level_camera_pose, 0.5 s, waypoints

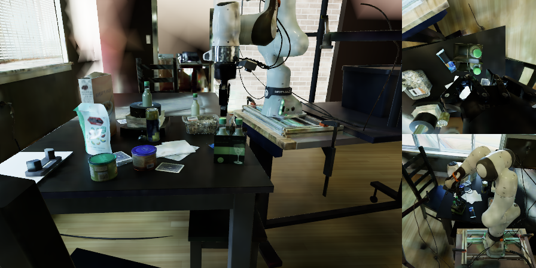R 81 211 882, 0 100 1, -16 1 -99, 44. Camera 402, 0 32 95, 100 0 0
R520553470500600501484501401044

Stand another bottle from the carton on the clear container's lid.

R520561472500600499484499401044
